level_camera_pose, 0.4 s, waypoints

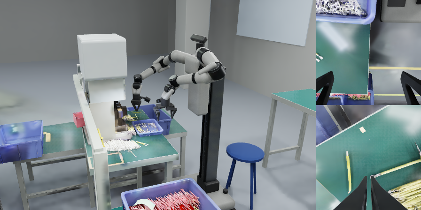R -166 787 2044, 0 100 1, -14 1 -99, 5. L 46 685 1630, 0 100 -1, 94 1 35, 89. Camera 824, 0 34 94, 100 0 0
R458697761500600501486501401005 L511671657500600499594501535089

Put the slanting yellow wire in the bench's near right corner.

R455698741498600501522501402024
